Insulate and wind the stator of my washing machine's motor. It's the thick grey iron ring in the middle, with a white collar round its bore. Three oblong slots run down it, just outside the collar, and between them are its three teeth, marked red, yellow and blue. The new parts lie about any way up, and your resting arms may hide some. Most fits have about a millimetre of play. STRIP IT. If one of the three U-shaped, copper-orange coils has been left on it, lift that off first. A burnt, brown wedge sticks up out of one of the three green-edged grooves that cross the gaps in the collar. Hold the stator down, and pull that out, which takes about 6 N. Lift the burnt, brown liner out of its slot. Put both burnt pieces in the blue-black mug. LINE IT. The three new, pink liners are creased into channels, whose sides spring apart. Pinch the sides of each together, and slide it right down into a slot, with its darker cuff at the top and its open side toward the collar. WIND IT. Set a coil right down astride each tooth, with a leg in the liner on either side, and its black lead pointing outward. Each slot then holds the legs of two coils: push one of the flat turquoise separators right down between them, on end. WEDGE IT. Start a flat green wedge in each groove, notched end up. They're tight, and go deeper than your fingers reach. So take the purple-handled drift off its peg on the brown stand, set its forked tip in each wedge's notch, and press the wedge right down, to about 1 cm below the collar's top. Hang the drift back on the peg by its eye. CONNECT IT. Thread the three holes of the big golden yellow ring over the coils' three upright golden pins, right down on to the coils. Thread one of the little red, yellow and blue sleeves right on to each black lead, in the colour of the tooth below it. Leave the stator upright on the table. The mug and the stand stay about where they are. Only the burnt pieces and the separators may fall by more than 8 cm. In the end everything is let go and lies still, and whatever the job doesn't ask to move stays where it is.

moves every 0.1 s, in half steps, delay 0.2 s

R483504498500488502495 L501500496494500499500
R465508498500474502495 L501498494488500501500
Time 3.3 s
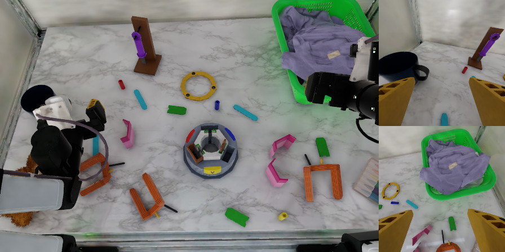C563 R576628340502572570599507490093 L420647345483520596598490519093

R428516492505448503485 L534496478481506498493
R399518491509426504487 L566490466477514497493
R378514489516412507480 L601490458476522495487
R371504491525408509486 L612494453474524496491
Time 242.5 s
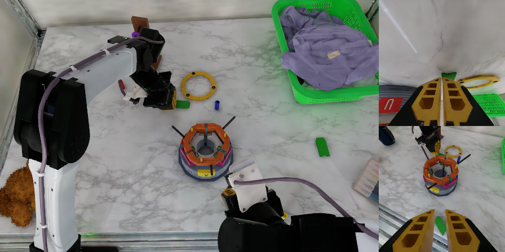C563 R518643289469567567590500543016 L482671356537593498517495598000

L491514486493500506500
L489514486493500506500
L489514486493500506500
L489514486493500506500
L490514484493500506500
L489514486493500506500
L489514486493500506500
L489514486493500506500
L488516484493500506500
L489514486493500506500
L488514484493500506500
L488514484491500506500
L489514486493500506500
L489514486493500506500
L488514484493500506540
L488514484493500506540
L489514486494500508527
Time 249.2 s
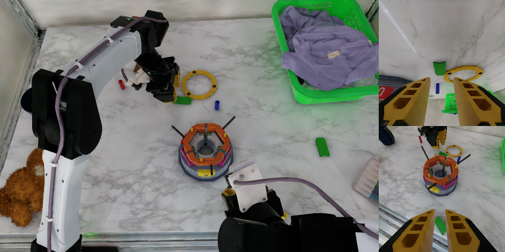C563 R518643289469567567590500543016 L484665363535594498516496599038

L501506494
L501498496
L501496496
L501496496
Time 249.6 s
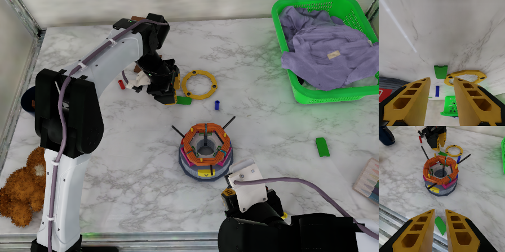C563 R518643289469567567590500543016 L483667363534594496515498599038

L501496498
L502496500
L502496500
L500496502
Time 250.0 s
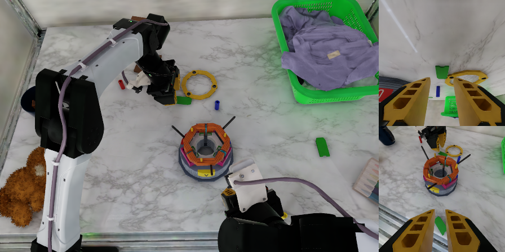C563 R518643289469567567590500543016 L484667362534594496515499599038

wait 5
L503508503
L503518505503500497500
L503528503
L504538501502500500500
L504534501
L505526505
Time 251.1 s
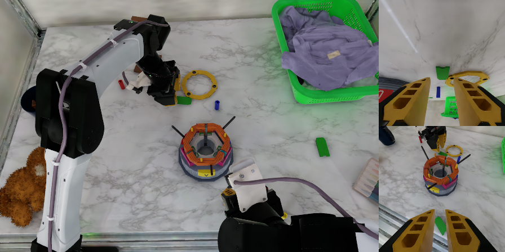C563 R518643289469567567590500543016 L483669362534594495515500599038

L503524505
L504518507
L504514507
L504514507
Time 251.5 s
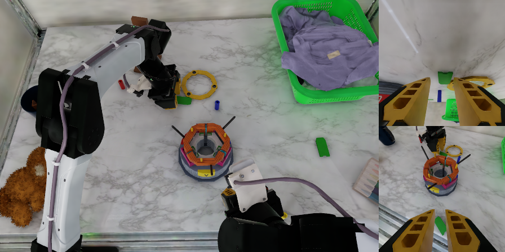C563 R518643289469567567590500543016 L484671361534594495515500599038

L504514507
L503510505
L503506505
L500506502
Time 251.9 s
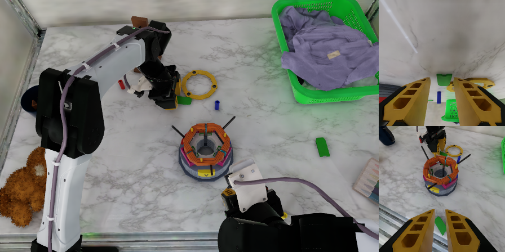C563 R518643289469567567590500543016 L484672361534594495515499599038

L500506502
L500506500
L500506502
L500506502
L500506500
L500506502
L500506500
L500506500
L500506500
L500506500498500500462
L500506500498500500462
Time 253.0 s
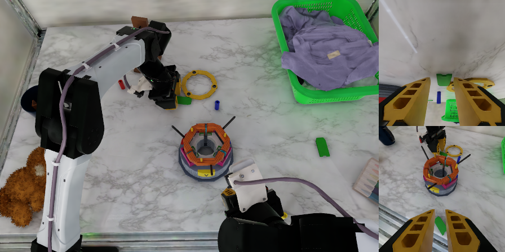C563 R518643289469567567590500543016 L484672361534594496515499599038

L500506502498500500476
L498506500498500500476
L498504500498500500476
L500504500
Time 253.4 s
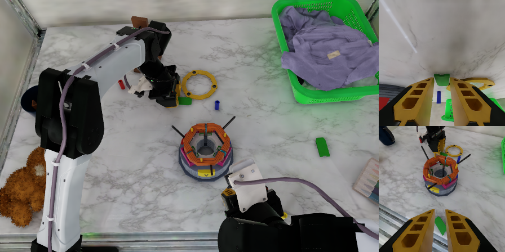C563 R518643289469567567590500543016 L484672361534594496515499599025

L500504500
L500504502
L500504502
L498504500
L498504500
L498504500
L498504500
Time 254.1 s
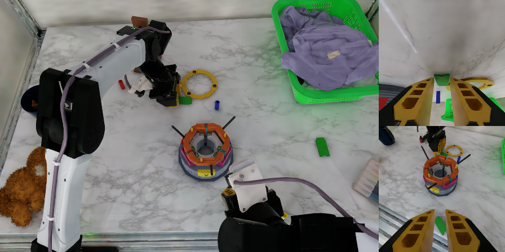C563 R518643289469567567590500543016 L484672362535594496515499599025

L498504499
L498504499
L498504499
L498504499
L498504500
L498488499
L499474496
L507440488510516498490
L518406479521532495490
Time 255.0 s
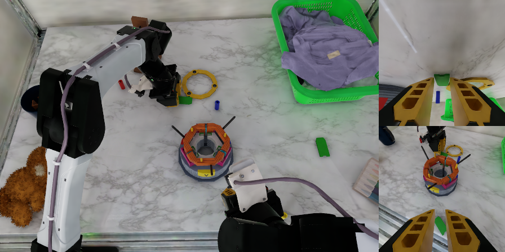C563 R518643288469567567590500543016 L484672362535594496515499599025

L537366467541560492490
L556326456561582488490
L566294450574592485490
L567280454582594481490
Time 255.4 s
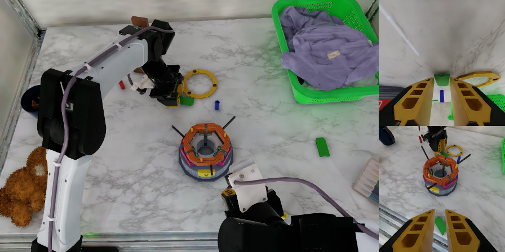C563 R518643288469567567590500543016 L487669360534594497529493595025

L560294457586590482490
L556312456587588484490
L546340459597588486490
L541354464609588485490
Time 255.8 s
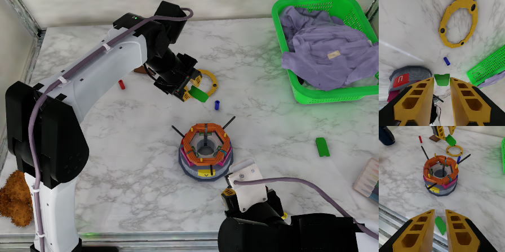C563 R518643288469567567590500543016 L499643351543590510568460562025

L523380460618586485490
L516390461628584485490
L508398457632580486490
L510398457635578487490
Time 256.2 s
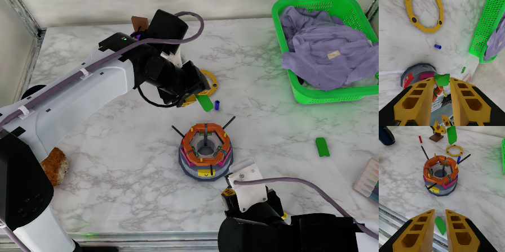C563 R518643288469567567590500543016 L501638339553582523582444510025

L512394456639574488490
L512390456641572490490
L509392451642566492490
L509392449641560490490
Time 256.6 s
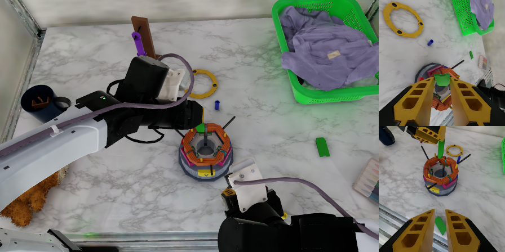C563 R518643288469567567590500543016 L499640328563570534577451460025

L506406447629550488490
L502418448614542486490
L505430468589530483490
L507440488568520482490
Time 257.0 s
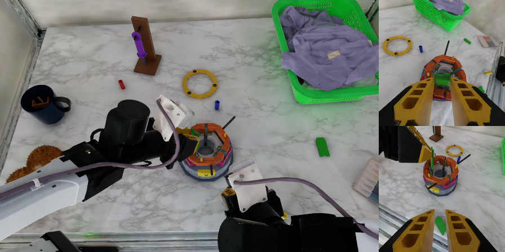C563 R518643288469567567590500543016 L498642316573553543559482421025

L510454498547512483490
L508472498532508486490
L508468500526506488490
L506468499520504489490
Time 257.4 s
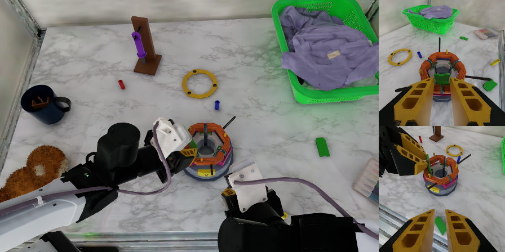C563 R518643288469567567590500543016 L497644313578542546551501414025

L503468495517504492490
L503468493515504492490
L503470493513504493490
L503470493513504493490
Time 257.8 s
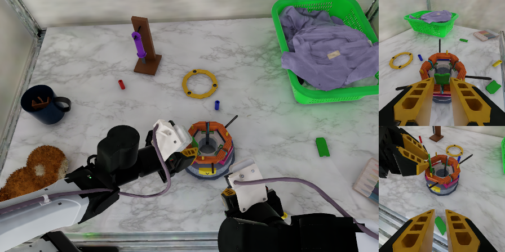C563 R518643288469567567590500543016 L498644313579540547550502414025

L503470493513504493490
L501470496511502493490
L501472498509502494490
L502474501507500494490
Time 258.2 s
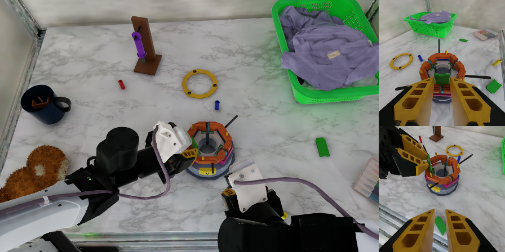C563 R518643288469567567590500543016 L498644312580538547549504413025

L503482503505500495490
L503490503
L503492503
L502494501
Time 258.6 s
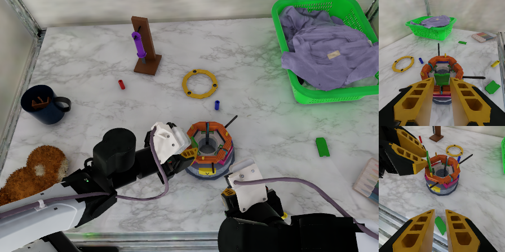C563 R518643288469567567590500543016 L498641312580536548549506413025

hold
hold
hold
hold
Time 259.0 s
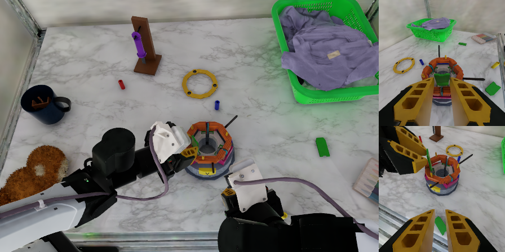C563 R518643288469567567590500543016 L498641312581534548549506413025

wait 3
L500506502498504499490
L499508504495506497490
L499516504495508497490
L499526504496506499490
L499522502
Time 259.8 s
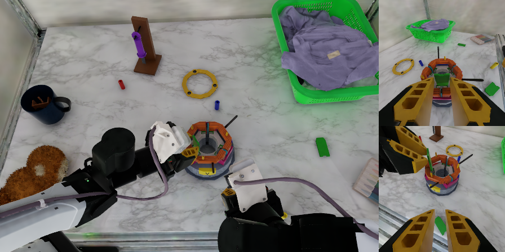C563 R518643288469567567590500543016 L498641312582533547548505412025

L498514500
L499506502
L499504502
L497508503
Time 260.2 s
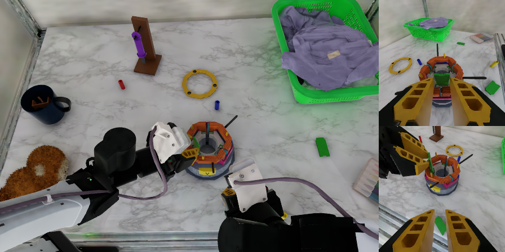C563 R518643288469567567590500543016 L499642313583533546547505412025

L497508503
L496508501
L498506500
L500504500
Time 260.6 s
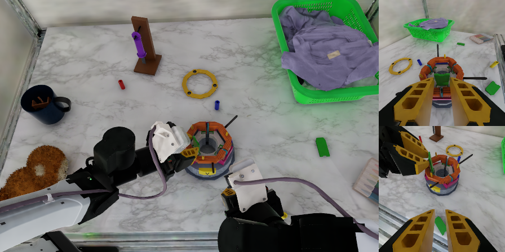C563 R518643288469567567590500543016 L498643313583533545547504412025

L500504500
hold
hold
hold
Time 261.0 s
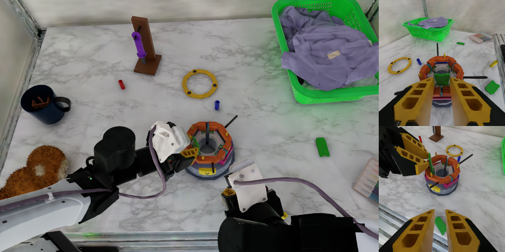C563 R518643288469567567590500543016 L498643313583534545546504411025

L499508502
L499516502497500503490
L499520502
L500522502495500505490
L500516502
L500510500
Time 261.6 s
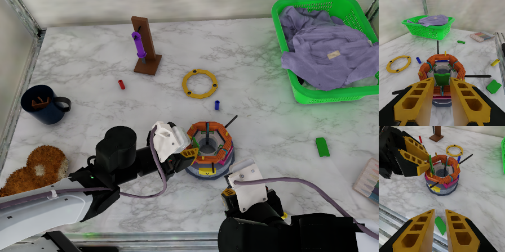C563 R518643288469567567590500543016 L498646313582535544546503411025

L500506500
L500504500
L498504500
L500504500
L500504500
L500504500
L500504500
L500504500
L500504500
L500504500
L500504500
L498508499501500498490
L497512497503502495490
L499510496505502495490
L497502497505502495490
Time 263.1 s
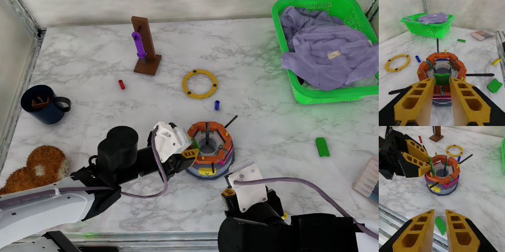C563 R518643288469567567590500543016 L499647313582537544546502411025

L497502495
L497504495
L497504495503502497515
L497504497501500498515
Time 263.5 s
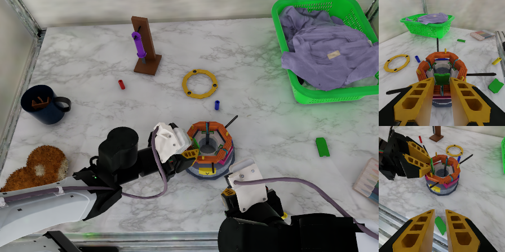C563 R518643288469567567590500543016 L499647313583535544546503411025

L497504497500500498513
L499504496
L499504496
L499504496
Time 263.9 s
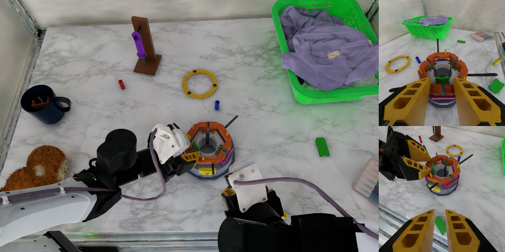C563 R518643288469567567590500543016 L498647313583533544546504411038

L499504496
L500504498
L500504498
L500504498
L500504498
L500504498
L498504499
L498504499
L498504499
L498504499
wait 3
R510500508496498493500 L490500492497500505500
R518502516491496488500 L482498484493502506500
R536496541483490479500 L469484474490502509500
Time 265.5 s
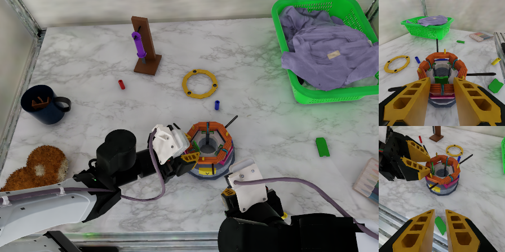C563 R518643288469568567590500543016 L498647313584533544545503411038

R549484560474486475500 L460470470488502511500
R555468579473484482500 L485464452491514525500
R552460582475482489500 L512462438495528540500
R554462584478478495500 L540458427498542552500
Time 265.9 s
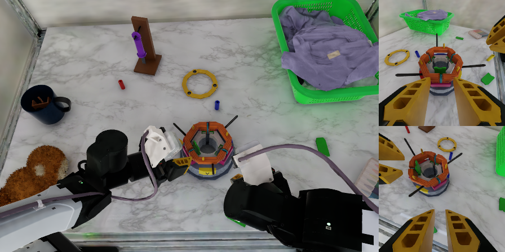C563 R527643300479577560592494539016 L492646308581541541546499411038

R553462586482478500500 L551454420501550559500
R554462590489480505500 L547460419504554563505
R552466593493482506500 L543470418505556567505
R537476569497482507500 L546470424509558566505
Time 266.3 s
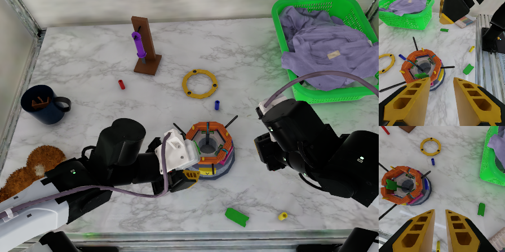C563 R539637315482582555593496536016 L500639297579558521524503403039

R520480551499484506500 L551460427514560560500
R497484523502482508500 L554470442520556549500
R485484514502484508500 L555488452522554542500
R483486508504488507500 L533542466518546541505
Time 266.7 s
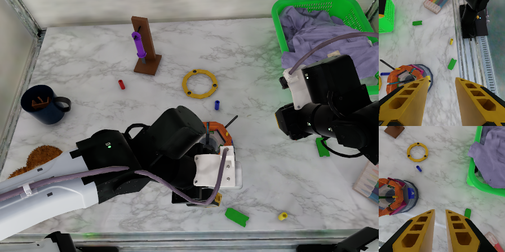C563 R549635327482584552593498536016 L514632284560580498487506401044

R485486508504490507500 L519580477515542540505
R488486509504492507500 L509608486513536538506
R488486509503494505500 L514614491512536534500
R490486509503496505500 L523608493510532526500
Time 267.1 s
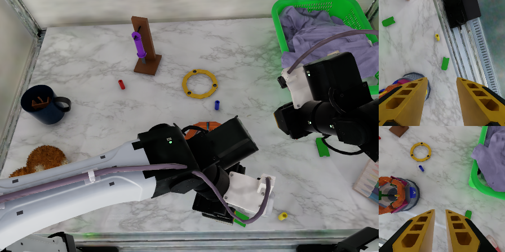C563 R548635327480584551592499540016 L517645278538592488466503406050

R492490508503496503500 L528602496510528518500
R495496505 L525572500510520508500
R497498505 L524548505510514498500
R497496505 L522522505511510493500
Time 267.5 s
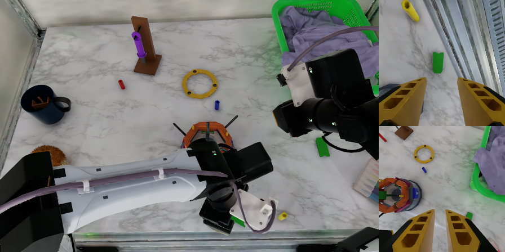C563 R547633327477583551591500542016 L517664276520596483455494411052

R499496504 L522508507511508493500
R499496504 L524502507511508493500
R499498502 L522500505509508494500
L520500506509508496500
